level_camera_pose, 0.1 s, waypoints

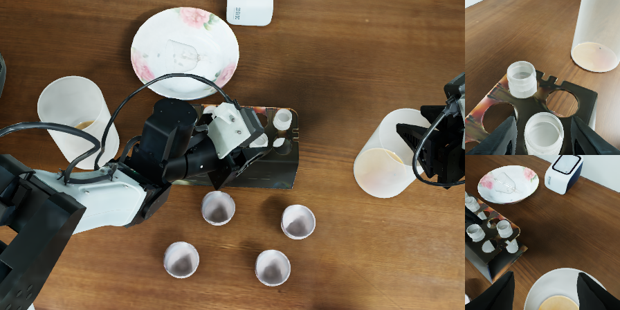R 279 627 311, -55 49 68, 79 5 61, 44. L 71 752 335, 83 39 39, 43 -1 -91, 39. Camera 856, 4 92 38, 100 -4 0
R570657328445549568579505561044 L518688334583539539543499409039

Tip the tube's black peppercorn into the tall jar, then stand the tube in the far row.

R570657328445549567579504561045 L518688334583539539542500409034
